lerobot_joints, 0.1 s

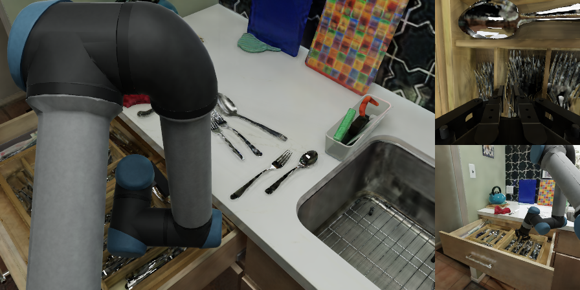R joints -204 -40 131 -200 -79 48, 522 -38 -144, 36 4 -93, -88 -33 -36, 12. Camera -130 -3 716, 66 -27 -70, -38 -92 0
{"j1.pos": -204.3, "j2.pos": -39.5, "j3.pos": 130.8, "j4.pos": -200.1, "j5.pos": -79.4, "j6.pos": 47.9, "grip.pos": 14}

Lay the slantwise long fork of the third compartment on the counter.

{"j1.pos": -204.3, "j2.pos": -39.0, "j3.pos": 130.6, "j4.pos": -200.4, "j5.pos": -79.4, "j6.pos": 47.9, "grip.pos": 15}
